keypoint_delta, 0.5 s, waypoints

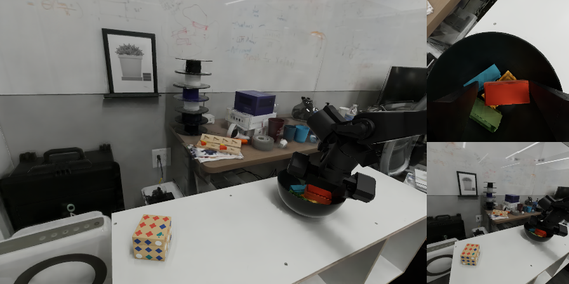R 305 315 463, 11 86 49, 90 12 -42, 73. Camera 371, 3 40 92, 100 -7 0

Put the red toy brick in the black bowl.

R500474495497500503505501499
